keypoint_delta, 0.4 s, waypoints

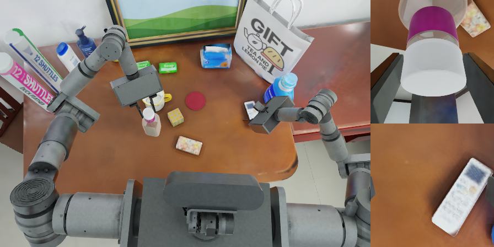R 264 1055 391, -36 87 34, 68 0 73, 78. L -137 950 361, 21 87 -45, 90 1 43, 39. Camera 1196, 0 95 32, 100 0 0

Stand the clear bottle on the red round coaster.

R500500500503500503497500497 L568458557492499509570500534
